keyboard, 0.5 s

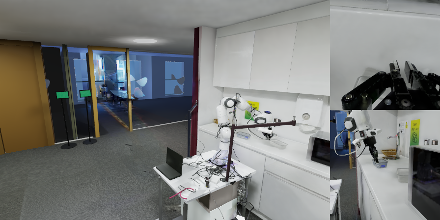R 1159 739 1835, 24 95 18, -60 0 80, 17. Camera 862, 0 22 98, 100 0 0

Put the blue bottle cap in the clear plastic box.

> a25 r7 w156 k4 q1 j6 x1
